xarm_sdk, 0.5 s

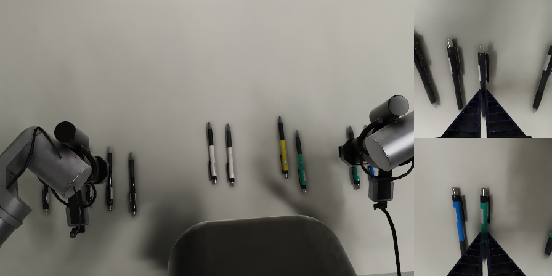R 303 -325 17, -1 1 -100, 0 100 1, 8. L 304 262 24, 0 0 -100, 0 100 0, 8. Camera 130 16 1138, 21 -2 -98, -8 -100 0
right.set_servo_cartesian([302.8, -325.3, 17.4, 179.5, -0.4, -180.0])
right.set_gripper_position(68)
left.set_servo_cartesian([304.0, 262.3, 24.5, 179.9, 0.1, -179.8])
left.set_gripper_position(69)

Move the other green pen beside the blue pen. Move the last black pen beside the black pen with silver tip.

right.set_servo_cartesian([302.6, -326.3, 13.3, 180.0, -0.2, -179.9])
right.set_gripper_position(183)
left.set_servo_cartesian([302.8, 264.8, 13.7, 179.9, 0.0, -179.8])
left.set_gripper_position(178)
